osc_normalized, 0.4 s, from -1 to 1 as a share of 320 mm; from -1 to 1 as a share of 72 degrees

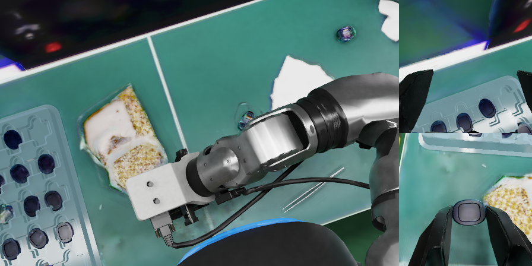R 164 76 65, -4 67 -74, 100 7 1, 31. L 359 279 108, 73 -30 -61, -36 -93 2, 82. Camera 114 28 661, 20 -7 -98, -32 -95 0

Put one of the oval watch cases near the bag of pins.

[-0.051, 0.015, -0.028, -0.036, -0.011, 0.042, 0.51, 0.000, 0.000, 0.000, 0.000, 0.000, 0.000, -1.00]
